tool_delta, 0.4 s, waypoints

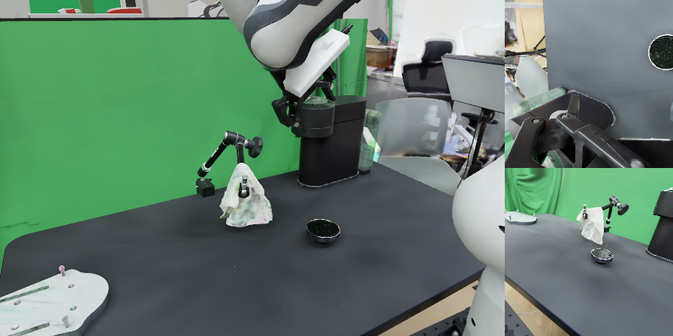R 144 203 741, 52 77 36, -67 63 -38, 84. Camera 561, 0 41 91, 100 0 0

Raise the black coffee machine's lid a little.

R336456589555480482500
